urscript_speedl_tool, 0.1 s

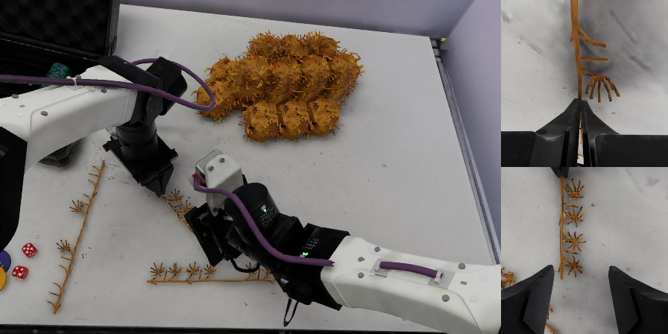R 26 658 250, -52 64 57, 73 -1 68, 55. L -77 697 326, -1 100 0, 74 1 67, 3. Camera 717, 11 87 48, 99 -13 0

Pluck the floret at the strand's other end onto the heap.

speedl(in_tool([-0.011, 0.003, 0.004, 0.00, 0.00, 0.00]), a=5) # right
rq_move(101) # right
speedl(in_tool([-0.004, -0.001, 0.001, 0.00, 0.00, 0.00]), a=5) # left
rq_move(255) # left
